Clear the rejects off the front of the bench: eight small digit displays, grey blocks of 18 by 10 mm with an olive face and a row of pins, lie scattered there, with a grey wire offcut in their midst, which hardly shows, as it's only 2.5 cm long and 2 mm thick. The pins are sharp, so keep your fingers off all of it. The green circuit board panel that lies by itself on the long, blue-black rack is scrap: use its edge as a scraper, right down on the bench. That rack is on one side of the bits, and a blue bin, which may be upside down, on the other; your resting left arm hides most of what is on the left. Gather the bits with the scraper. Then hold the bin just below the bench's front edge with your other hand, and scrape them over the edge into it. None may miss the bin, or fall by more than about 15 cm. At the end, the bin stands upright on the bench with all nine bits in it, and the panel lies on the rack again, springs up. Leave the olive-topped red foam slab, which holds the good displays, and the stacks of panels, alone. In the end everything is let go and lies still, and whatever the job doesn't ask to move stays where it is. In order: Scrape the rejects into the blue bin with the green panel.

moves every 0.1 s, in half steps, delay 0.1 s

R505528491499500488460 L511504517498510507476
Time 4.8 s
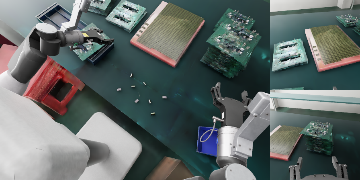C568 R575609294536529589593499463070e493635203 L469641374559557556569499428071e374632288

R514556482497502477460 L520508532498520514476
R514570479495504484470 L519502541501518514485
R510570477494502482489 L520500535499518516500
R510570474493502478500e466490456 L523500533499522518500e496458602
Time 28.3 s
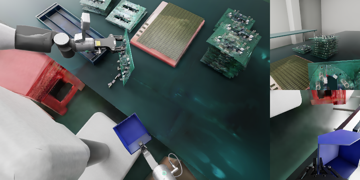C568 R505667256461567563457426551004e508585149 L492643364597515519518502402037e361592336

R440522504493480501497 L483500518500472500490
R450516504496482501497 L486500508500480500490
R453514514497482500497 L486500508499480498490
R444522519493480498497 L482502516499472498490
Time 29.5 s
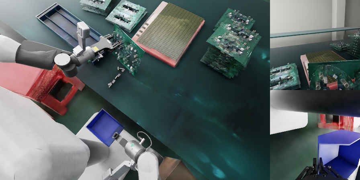C568 R478680266450577540439437548004e515606165 L481646374573515566567503425037e362600332

R460514553496498495497e492558555 L485508509500472500490
R464506548 L491508505499478498490e518534484
R465504553499498498497 L496524498499488498490e512534480
R465512555495498494497 L490544500500490500490
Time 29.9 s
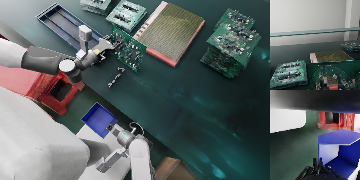C568 R471683274452580537436440549004e513616173 L479647376562515577577502437037e366605330

R465502553 L493540498500492500490
R475520542500500500497 L498526497
R481544535 L499516496
R487556525 L495516494
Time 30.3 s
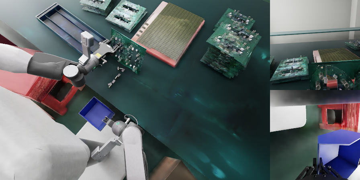C568 R467686281454582535435443549004e509623181 L478653375559515579580502440037e368609328

R494560515 L494514489
R492550526e500516533 L484510477
R483534543e495522549 L475510464
R478512563 L470510455497502502490
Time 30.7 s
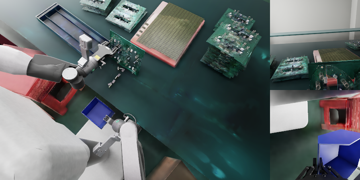C568 R465699286454582534435443550004e507627188 L475654373559514580580502440037e367610327

R477502568 L468510456
R484496545 L467510457
R492494519 L470510458497500502490e472502476
R497498502 L468510456e469502473
